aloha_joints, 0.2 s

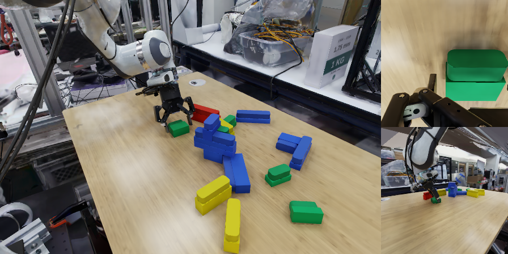R joints 30 42 -1 -94 -23 120 140, 572 232 17, -5 -42 -91, 99 -12 0, 88. Camera 233 -405 494, 43 71 -55, 83 -55 -6
[0.516, 0.739, -0.010, -1.635, -0.393, 2.091, 2.437, 1.00]

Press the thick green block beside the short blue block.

[0.516, 0.735, -0.010, -1.641, -0.394, 2.094, 2.433, 1.00]
